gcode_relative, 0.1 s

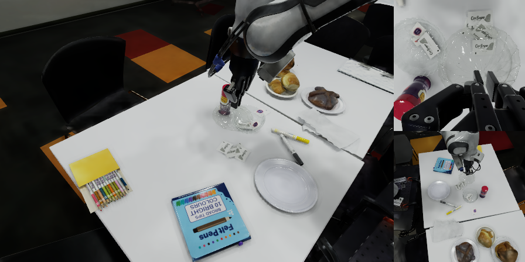R 603 73 181, -1 -3 -100, -27 96 -3, 14. Camera 237 518 618, 54 -45 -71, -58 -81 7

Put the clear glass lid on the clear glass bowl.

G91 G1 X-0.1 Y1.0 Z-0.4 A-0.1 B0.2 C0.0 S0.1
